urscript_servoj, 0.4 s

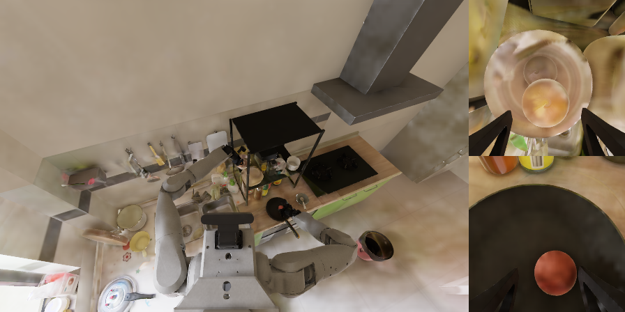R joints -30 -62 80 74 -63 1 9, 518 -409 54, 58 34 -74, 50 -86 -1, 62. L joints 83 19 -96 -60 66 48 27, 774 -58 412, 22 -43 -88, -85 -52 4, 71. Camera -57 -39 1540, 62 1 -79, -1 -100 -3
servoj([-0.5311, -1.0773, 1.3953, 1.2898, -1.0946, 0.0231, 0.1502]) # right
rq_move(80) # right
servoj([1.4447, 0.3387, -1.6730, -1.0480, 1.1582, 0.8401, 0.4652]) # left
rq_move(54) # left

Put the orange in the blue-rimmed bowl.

servoj([-0.5003, -1.3000, 1.3691, 1.5106, -1.1651, 0.0850, 0.0966]) # right
rq_move(79) # right
servoj([1.5053, 0.2353, -1.7738, -0.8750, 1.1055, 0.8824, 0.7087]) # left
rq_move(53) # left
